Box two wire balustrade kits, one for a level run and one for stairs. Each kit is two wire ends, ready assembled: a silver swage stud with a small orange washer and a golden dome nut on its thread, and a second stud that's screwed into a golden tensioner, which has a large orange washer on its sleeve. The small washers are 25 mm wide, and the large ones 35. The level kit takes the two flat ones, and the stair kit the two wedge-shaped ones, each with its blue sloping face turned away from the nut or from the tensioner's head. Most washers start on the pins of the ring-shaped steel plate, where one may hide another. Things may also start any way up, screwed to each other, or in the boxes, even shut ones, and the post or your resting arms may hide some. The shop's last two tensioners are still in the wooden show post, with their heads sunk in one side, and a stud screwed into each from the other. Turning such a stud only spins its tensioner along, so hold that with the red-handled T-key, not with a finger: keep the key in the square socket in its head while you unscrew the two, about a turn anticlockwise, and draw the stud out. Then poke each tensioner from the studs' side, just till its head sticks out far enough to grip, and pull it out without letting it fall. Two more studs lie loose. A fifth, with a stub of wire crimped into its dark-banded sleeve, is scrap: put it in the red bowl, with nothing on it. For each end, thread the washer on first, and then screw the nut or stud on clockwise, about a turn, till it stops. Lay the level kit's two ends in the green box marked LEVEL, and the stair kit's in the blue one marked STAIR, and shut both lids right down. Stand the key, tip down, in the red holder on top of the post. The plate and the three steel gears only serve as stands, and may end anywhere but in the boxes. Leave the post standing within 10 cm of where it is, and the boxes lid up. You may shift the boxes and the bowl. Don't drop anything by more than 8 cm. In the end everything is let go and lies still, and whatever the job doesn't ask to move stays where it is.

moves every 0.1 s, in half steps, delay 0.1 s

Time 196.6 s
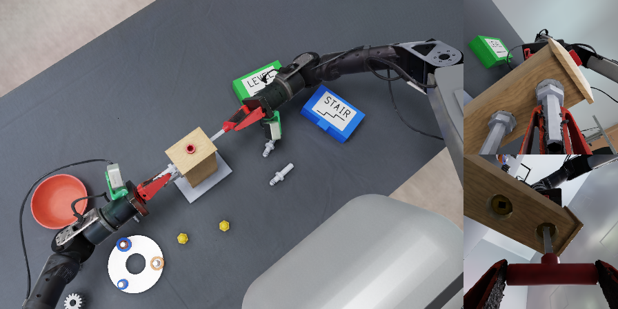C574 R499689318422498437533414461064 L467691293578497563535420452013

L496492499
L497494500
L496494502
L496494502
L496496502
L496496502
L496496502
L498496503
L498496503
L499496502
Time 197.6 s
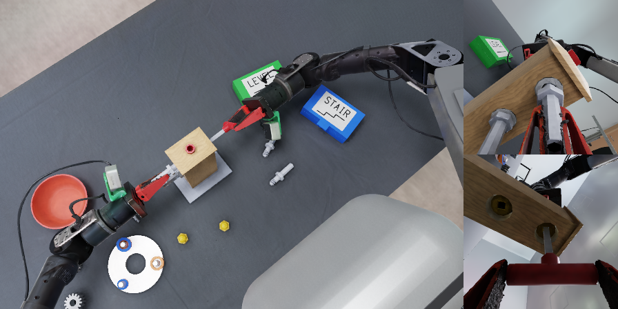C574 R499689318422498437534414461064 L466691292578497563535420452013

L500496500
L500496503
hold
hold
L503496500
L503498500
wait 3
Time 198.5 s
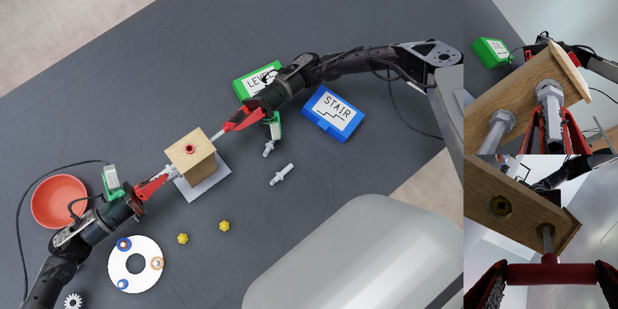C574 R499689318422498437534414461063 L465690292578497563536420452013

hold
L509500505
L517498508
L515498507501502498516
L512498504501502498516
L512504501502504501513
L520528490499506504500
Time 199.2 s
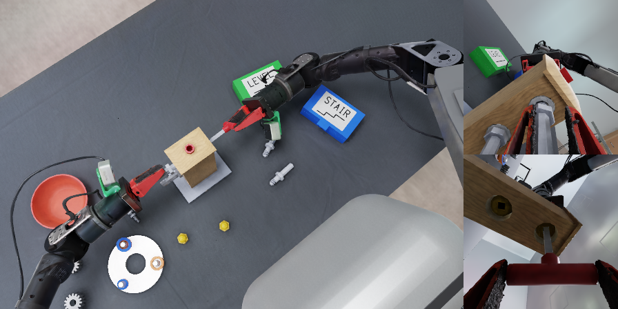C574 R499689318422498437534414461063 L464686295576495565535420452027

L523534487498506503500
L521534486498504503500
L517526488
L508518493521500519500
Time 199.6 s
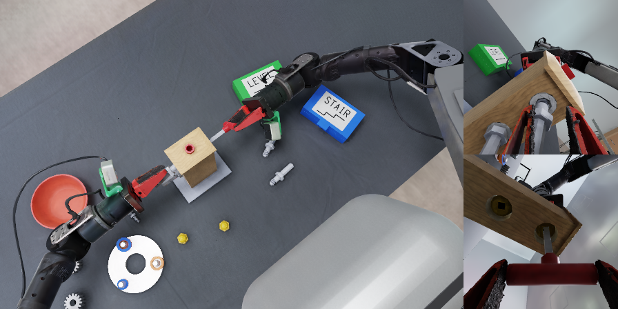C574 R499689318422498437534414461063 L465688294577496564535420452028

L501508498543500536500
L500504500563498549500
L500504500578498560500
L502502501580498564500
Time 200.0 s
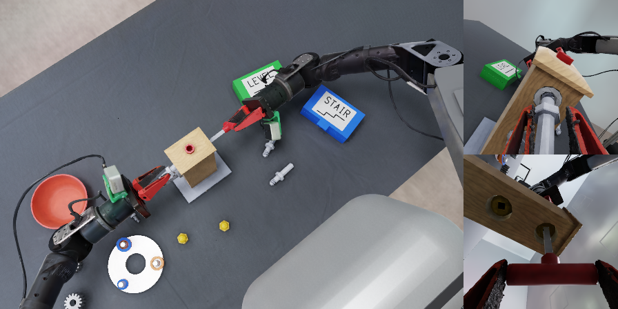C574 R499689318422498437534414461063 L465689294578495563555457428028

L500500503580498564500
L500498503581500562500
L499500502581500562500
L500498503581498562500
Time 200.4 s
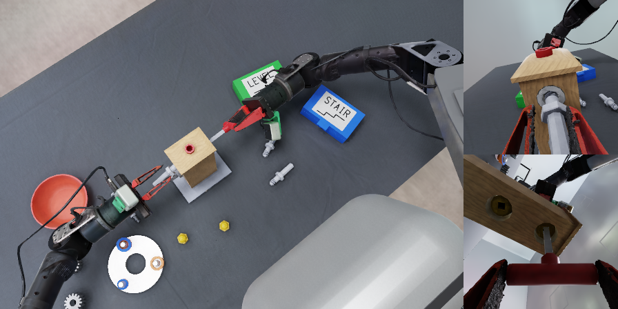C574 R499689318422498437534414461063 L465689294579495561559531426028

L500498503581498562500
L499498502580498564500
L498498503580498564500
L498496503580496564500
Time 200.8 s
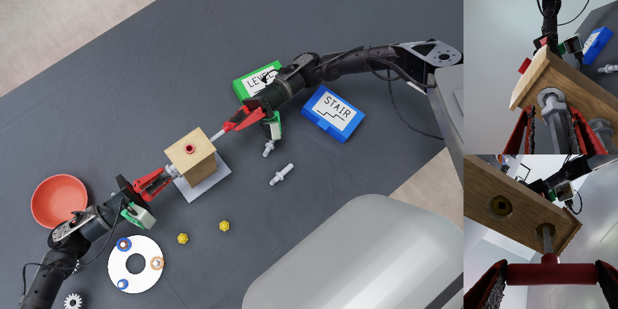C574 R499689318422498437534414461063 L466688293581496558531588464028

L496494502581496562500
L495496504581496565500
L495496504581496565500
L496494505581496565500
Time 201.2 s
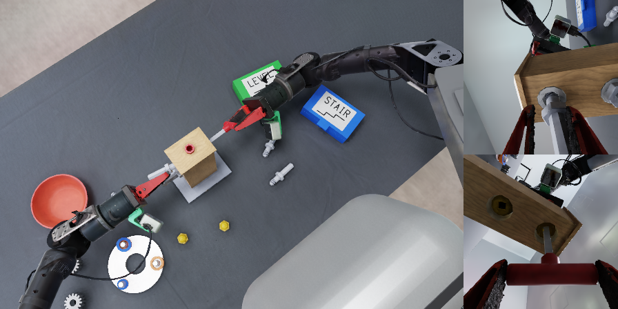C574 R499689318422498437534414461063 L466689293582499558480593531028

L498492503581496562500
L498490503581496562500
L499492502581496562500
L498496499578498562500
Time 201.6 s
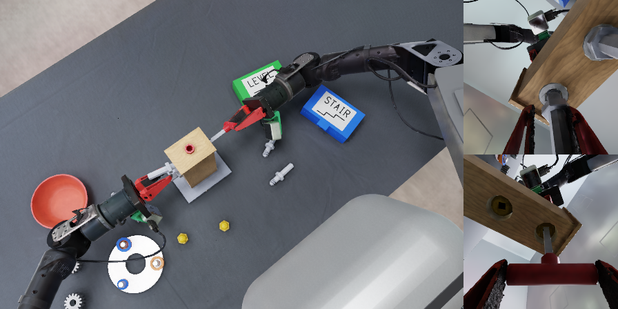C574 R499689318422498437534414461063 L467688293581500559449550570028

L497500498578498562500
L498500499581496562500
L498500499581496562500
L500502497568496552500
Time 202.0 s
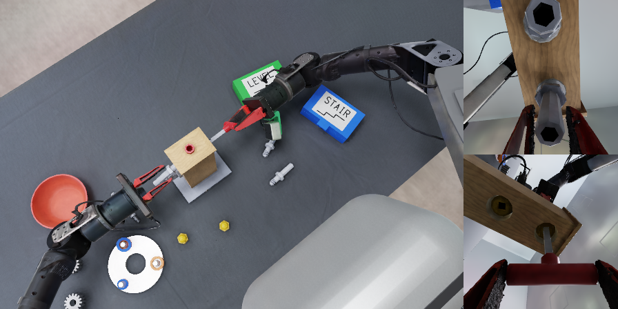C574 R499689318422498437534414461063 L467688293579500561441476577028

L500502497553498543500
L500504497527498524472
L498504499506498505472
L498504499500500500486
